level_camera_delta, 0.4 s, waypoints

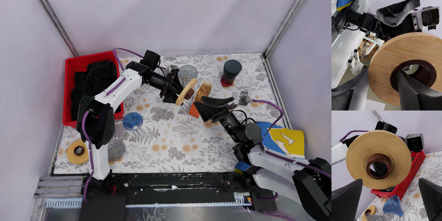R 122 615 373, -58 -37 73, 43 62 66, 86. L 52 634 397, 91 27 -30, 33 -92 19, 41. Camera 892, -2 88 48, 100 2 0

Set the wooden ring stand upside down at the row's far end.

R496493490499498509501 L499503499500500501459
